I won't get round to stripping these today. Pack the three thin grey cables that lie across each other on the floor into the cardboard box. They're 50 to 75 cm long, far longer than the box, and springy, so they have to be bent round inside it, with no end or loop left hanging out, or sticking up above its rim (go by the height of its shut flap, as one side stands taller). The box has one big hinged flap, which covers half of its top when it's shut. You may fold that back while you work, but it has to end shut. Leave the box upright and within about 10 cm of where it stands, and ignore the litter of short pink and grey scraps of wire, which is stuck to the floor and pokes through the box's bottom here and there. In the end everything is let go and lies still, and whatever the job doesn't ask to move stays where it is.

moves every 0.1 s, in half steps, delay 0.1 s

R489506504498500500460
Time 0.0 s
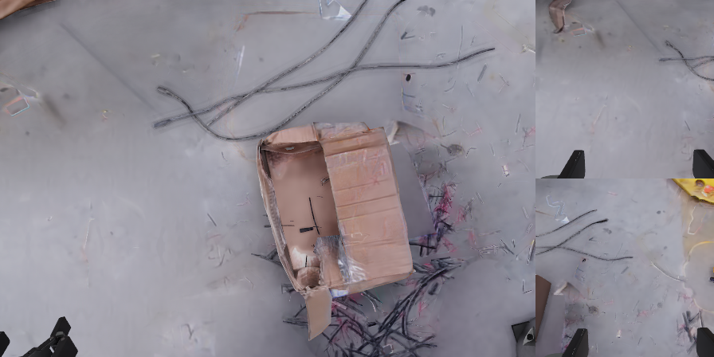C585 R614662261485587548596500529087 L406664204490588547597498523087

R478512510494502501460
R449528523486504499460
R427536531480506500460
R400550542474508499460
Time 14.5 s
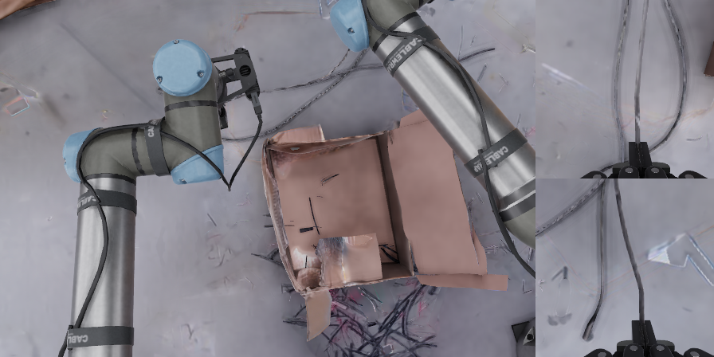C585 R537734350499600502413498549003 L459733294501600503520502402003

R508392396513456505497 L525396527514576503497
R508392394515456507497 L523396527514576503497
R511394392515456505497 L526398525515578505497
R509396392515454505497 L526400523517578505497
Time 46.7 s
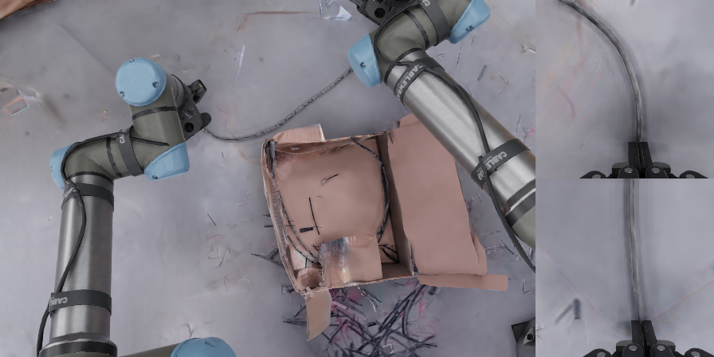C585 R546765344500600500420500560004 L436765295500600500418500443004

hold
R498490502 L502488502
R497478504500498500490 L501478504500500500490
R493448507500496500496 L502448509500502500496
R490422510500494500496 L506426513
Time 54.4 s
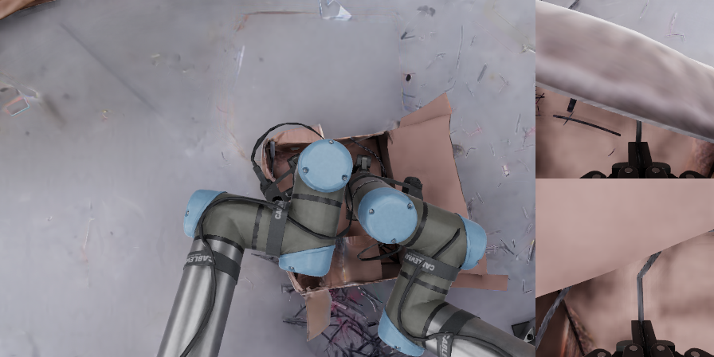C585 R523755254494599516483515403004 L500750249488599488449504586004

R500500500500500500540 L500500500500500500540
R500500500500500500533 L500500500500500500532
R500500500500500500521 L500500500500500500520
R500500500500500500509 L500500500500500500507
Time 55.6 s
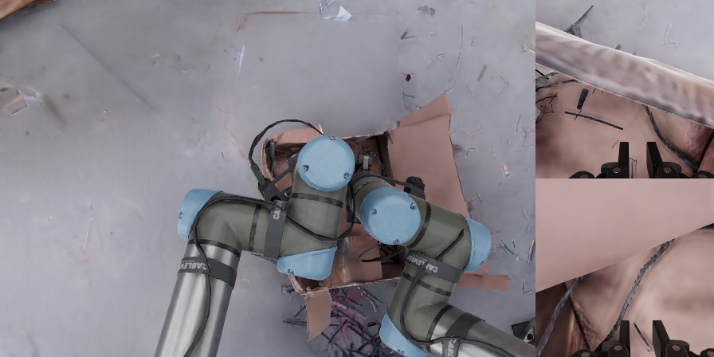C585 R524749254494598516483515403022 L499737249488598488449504586018

R497450506505520497500 L481378504504494501500
R497456507507532495500 L471380505508492502500
R495466513512544492500 L447396508509488504500
R497472516514548489500 L431410507511484504500
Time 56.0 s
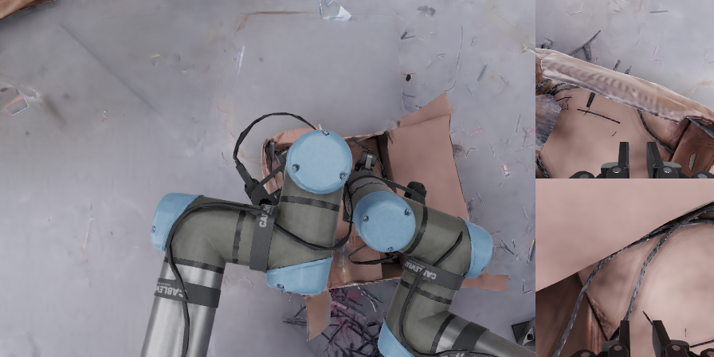C585 R523741255500598520467519408022 L495716250487599491445501584018

R502482519519550485500 L407440508513476507500
R506490520522550482500 L394458510515474507500
R508498522526550481500 L386476509515472507500
R508500522528550479500 L388480509515472507500
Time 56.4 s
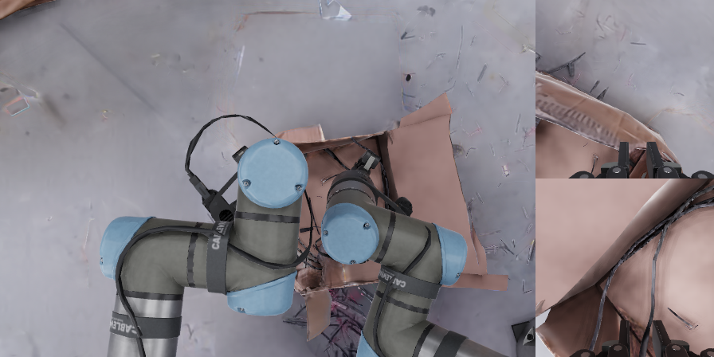C585 R524739259519593530443536426022 L476707252484599497433492574018

R510506522534552480500 L403486508515474507500
R510510524536552481500 L415490508513476507500
R510514524540550483500 L433494508511480506500
R510514524540544485500 L444496505509482506500
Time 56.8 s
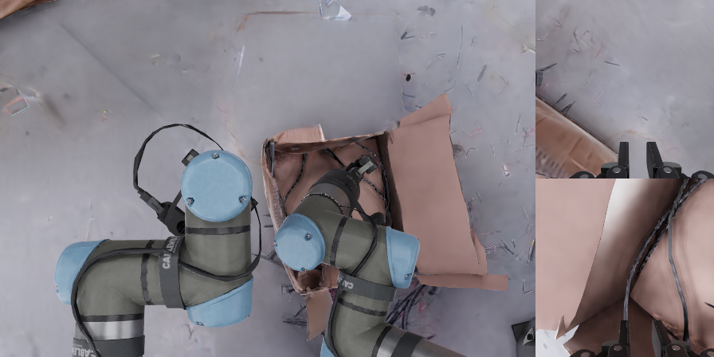C585 R526740264542582540429557458022 L460706253480598502423483561018

R507512516532532490500 L463498503507488503500
R504508511522522492500 L475498501506492503500
R500504502511510496500 L489498502
L496498501
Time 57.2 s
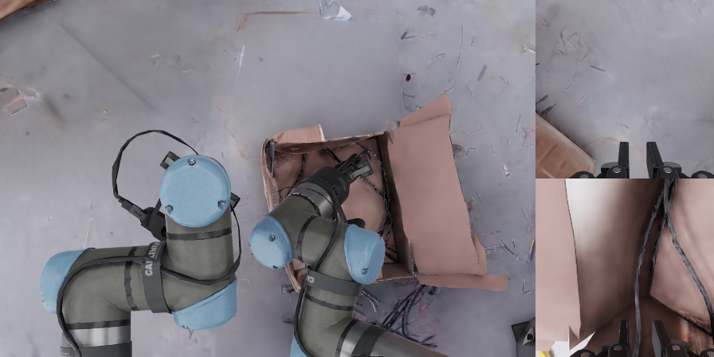C585 R528742266553572544428566480022 L455706254478597504420479556018

hold
hold
hold
R507510505
R516520513
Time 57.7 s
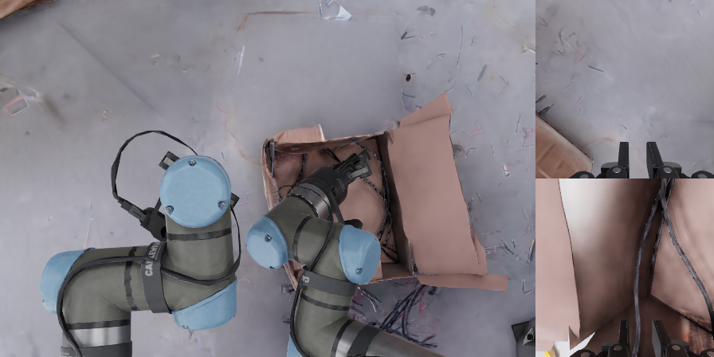C585 R527742266553572545428566480022 L455706254478597504420479556018

R521528518
R523530519
R514518513
R509508506
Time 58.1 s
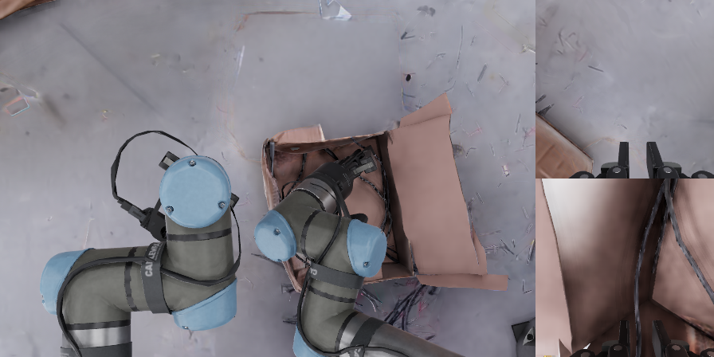C585 R531747269553572545428566480022 L455705254478597504420479556018

hold
hold
R500500502500500500480
R500500502500500500480
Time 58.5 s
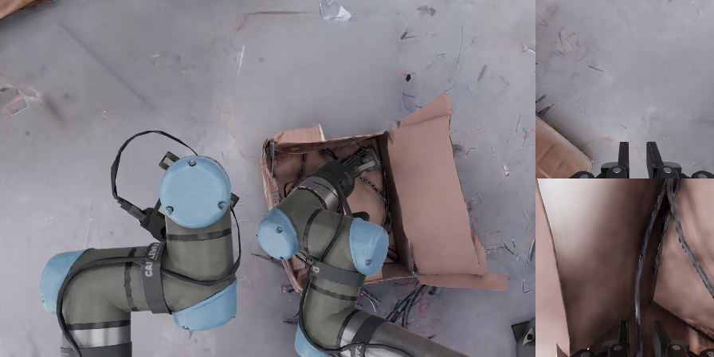C585 R531747269553572545428566480022 L455705254478597505420479556018

R500500502500500500480
R500500500500500500495
hold
hold
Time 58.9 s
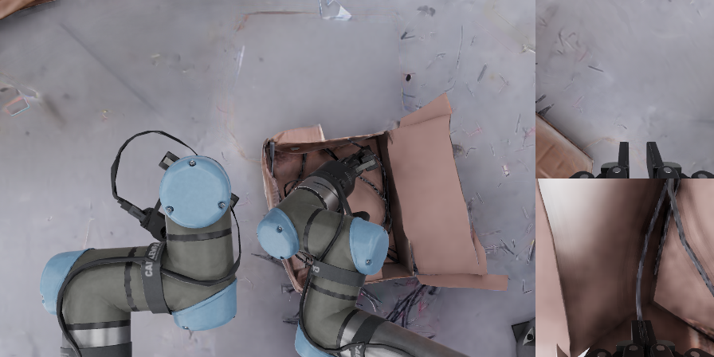C585 R531747269553572545428566480003 L455705254478597505420479556018

R501504496492496498500
R500508490484490497497
R501516482471484494497
R501520476463478491497
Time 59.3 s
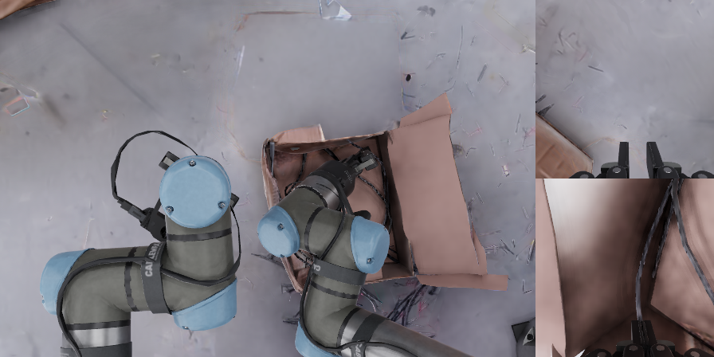C585 R531748268552574541430565471003 L455705254478597505420479556018

R503524474459476490497
R499524475459476492497
R500530480461478492497
R499532482461478490497
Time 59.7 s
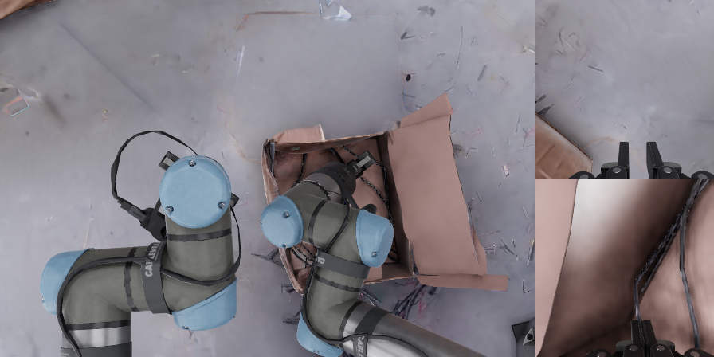C585 R531753263551581529440558445003 L455705254478597505420479556018

R501528486469480492497
R500520490474484495497
R501510494488492498497
R498506498
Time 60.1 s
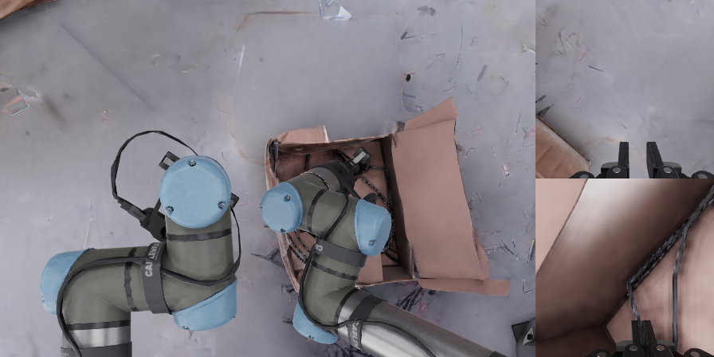C585 R531757262552583521449550430003 L455705254478597505420479556018

hold
hold
hold
hold
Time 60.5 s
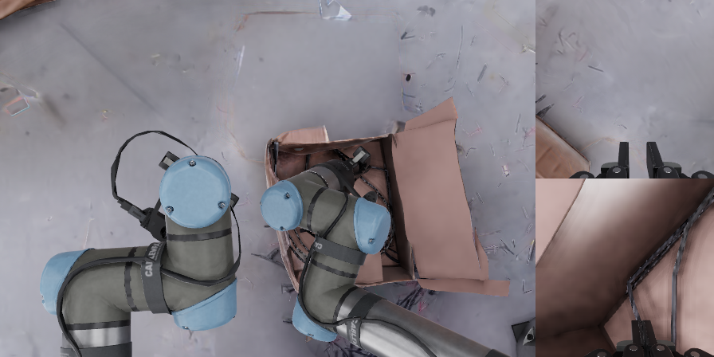C585 R531757262552583521449550430003 L455705254478597505420479556018

R500498498500500500530
R500498500500500500530
R500498500500500500530
R500500500500500500518
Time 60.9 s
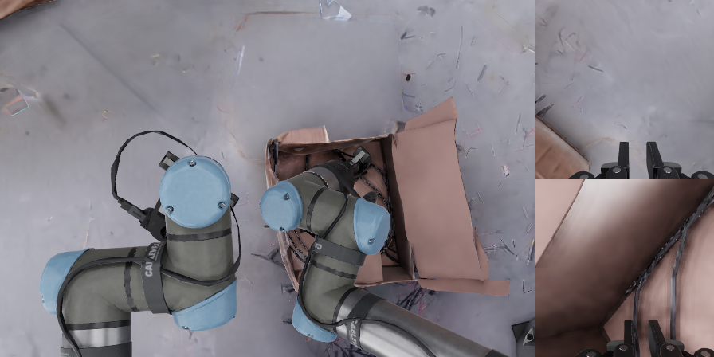C585 R531757261552583521449550430028 L455705254478597505420479556018

R500500500500500500506
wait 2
R494492497
R491484496
R477462492
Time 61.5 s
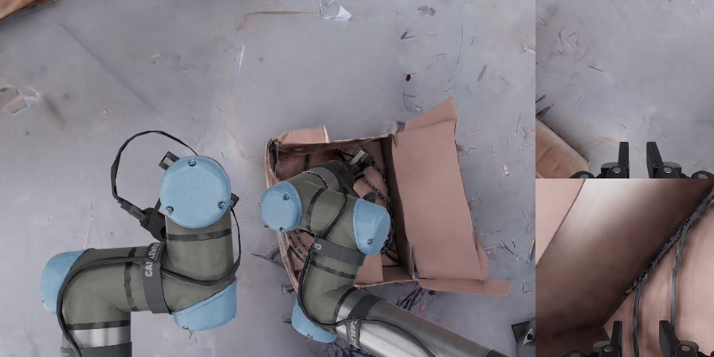C585 R530756261552583521449550430033 L455705254478597505420479556018

R468446488
R458428484
R458422484499502504500
R455426489501506516500
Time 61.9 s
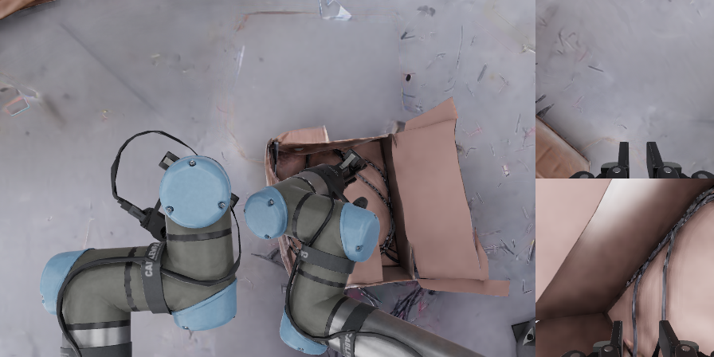C585 R524745259552583521449550430033 L455705254478597505420479556018

R456434494502512531500
R455450500502520551500
R458458504502526564500
R458468508499530571500
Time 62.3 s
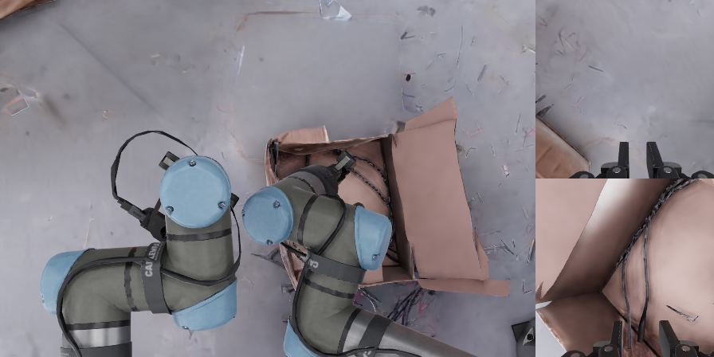C585 R516735258529594517430534437033 L455705254478597505420479556018

R458468508497532571500
R457474510493534570500
R459478510491534569500
R459484512487534569500
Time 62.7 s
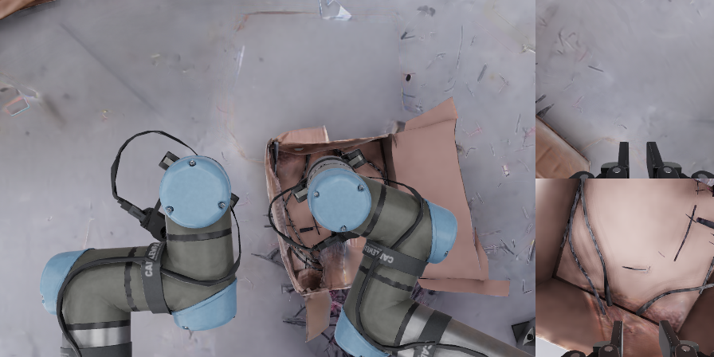C585 R507730259488599512412495454033 L455705254478597505420479556018

R460488515485534568500
R459492514479534567500
R460494515477532567500
R456504516476528561500
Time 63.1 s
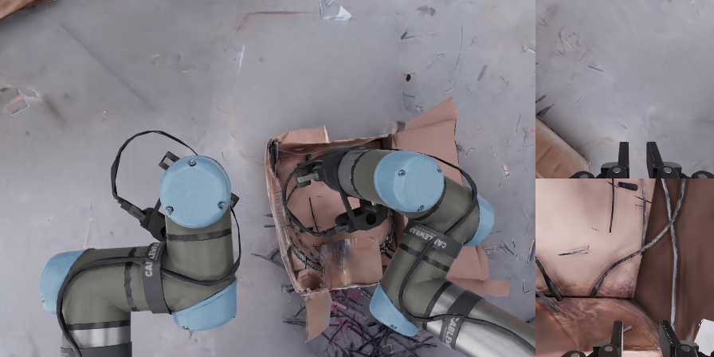C585 R499728262449586508416452476033 L455705254478597505420479556018

R455512520477524557500
R462518517482516539500
R475518514489510526500
R489512506496504509500
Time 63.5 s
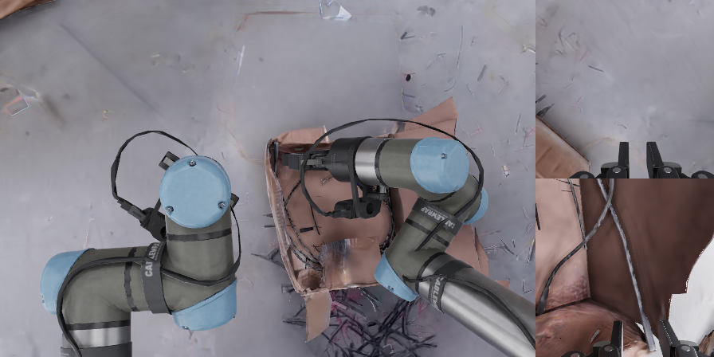C585 R492729265428569506431429491033 L455705254478597505420479556018

R497508504
R504504501
R504504501
R504504501
hold
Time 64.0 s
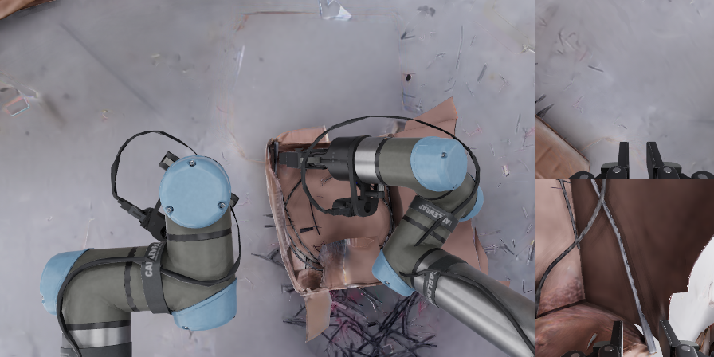C585 R491730265427568506432427492033 L455705254478597505420479556018

hold
hold
R490506500500498500485
R481512502502496498485
R471516503504496499485
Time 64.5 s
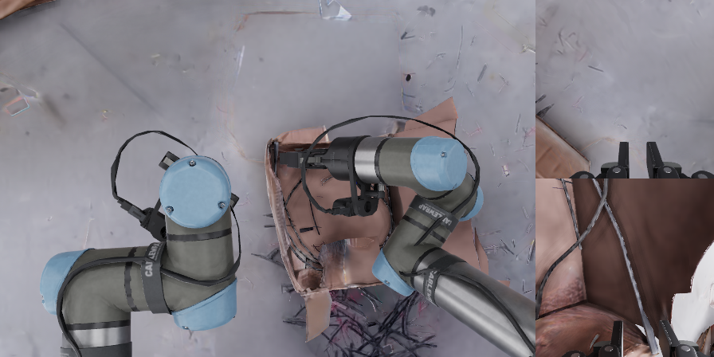C585 R490731265427568505432428492019 L455705254478597505420479556018

R469516502
R471516501
R477514504
R485508501
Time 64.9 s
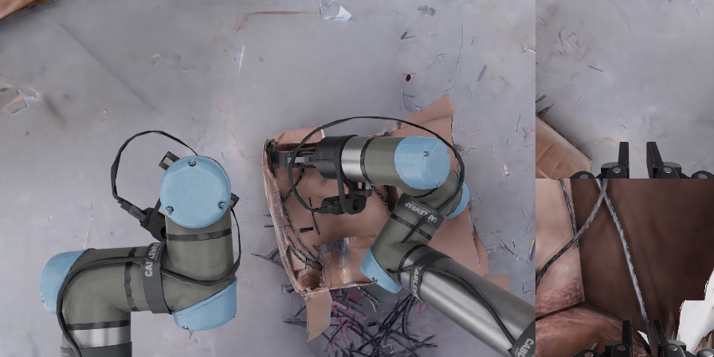C585 R486735266428569506431428490018 L455705254478597505420479556018

R492500500
R496496499
R496496499
R496496499
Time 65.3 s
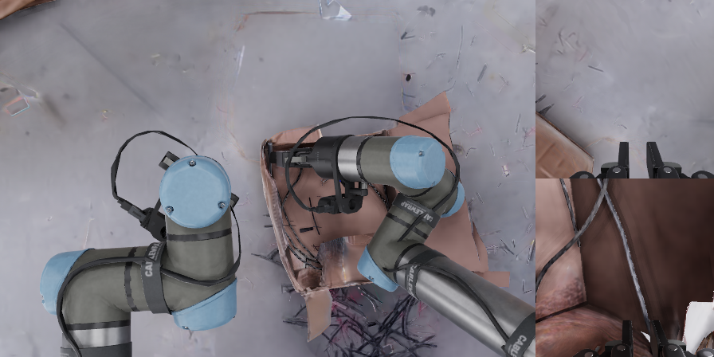C585 R485735266427569506431428490018 L455705254478597505420479556018

R496496499
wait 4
R500496498504496499500
R503492494509492496500
R497492493516484491500
R491492492521480488500
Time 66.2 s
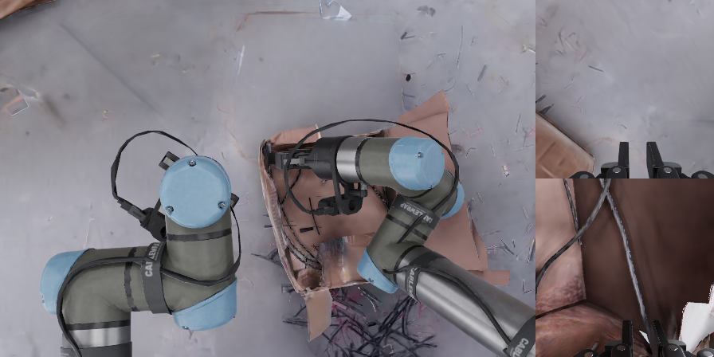C585 R485734265429570506430430483018 L455705254478597505420479556018

R484504497514486492500
R484510499507494497500
R485518501
R488518500
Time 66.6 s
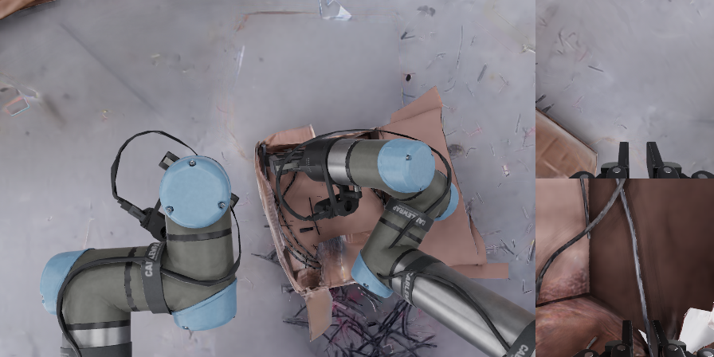C585 R482735265431572506429434474018 L455705254478597505420479556018

R494512501
R498506502
hold
hold
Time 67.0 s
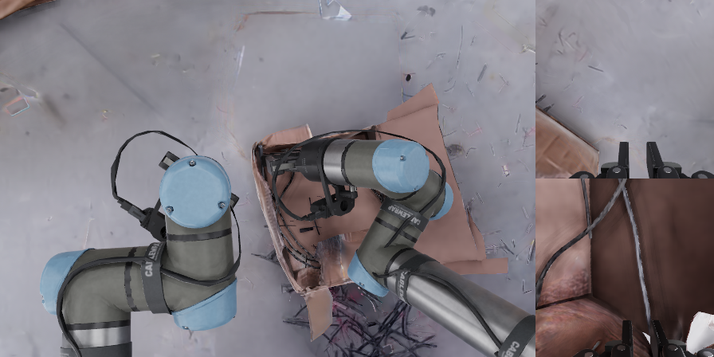C585 R481736265431572506429434474018 L455705254478597505420479556018

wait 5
R507494497504496499482
R511486494507492497482
R521472488515484497483
R526464483519478498500
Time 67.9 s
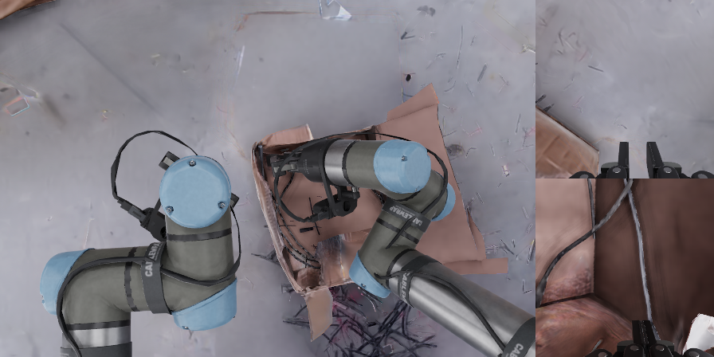C585 R483734264432573506430436469000 L455705254478597505420479556018

R524468482530462494500
R517476487538452491500
R510482492547444489500
R507482493549440491500
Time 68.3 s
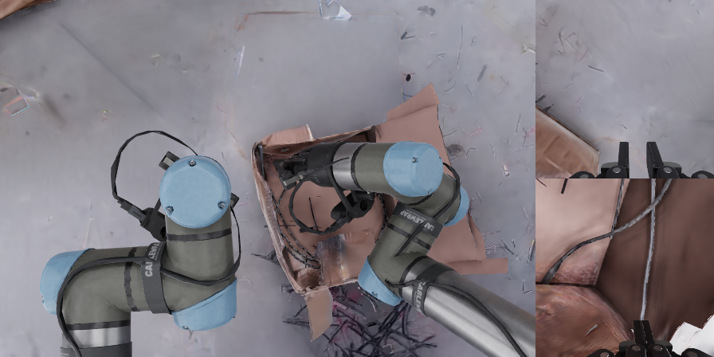C585 R487730262434575504440450438000 L455705254478597505420479556018

R503484493549438489500
R502486492549436491500
R499494496549436491500
R496502497546434493500
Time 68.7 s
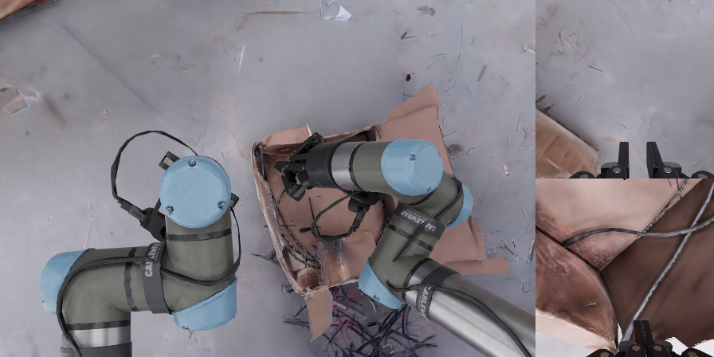C585 R487728260438578502469477408000 L455705254478597505420479556018

R494506497546434495500
R494510499544434494500
R490514498538444495500
R486514499529454495500
